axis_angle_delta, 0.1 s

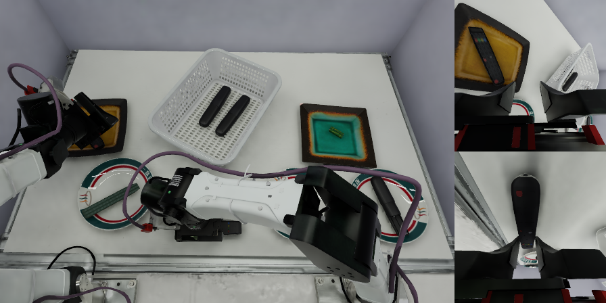R 152 22 30, 0 -7 -100, 100 -1 0, 35. L 403 317 111, 82 -5 -58, 29 -82 49, 57. Camera 1 5 707, 47 -1 -88, -2 -100 1

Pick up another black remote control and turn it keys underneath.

right position: 1.0 0.7 4.3; rotation: 0.55 -0.82 0.13 6.3; gripper: 0.0
left position: -1.1 -2.6 1.3; rotation: -0.81 0.20 -0.56 12.0; gripper: 5.8
